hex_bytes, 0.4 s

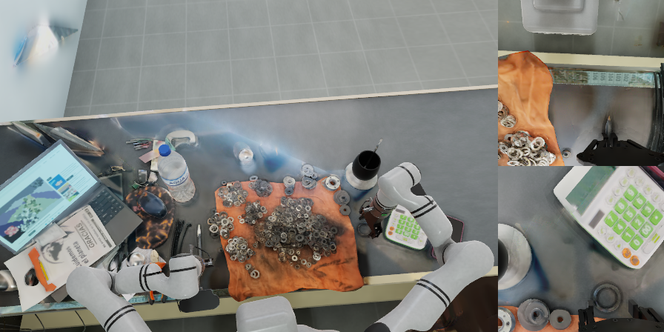R 338 1091 371, 0 100 0, 29 0 -96, 55. L -176 1118 266, -4 95 30, -99 0 -12, 8. Camera 1128, -2 88 47, 100 2 0

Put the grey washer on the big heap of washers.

8057FC80380080080019D7F97FB7D58007F1801A87
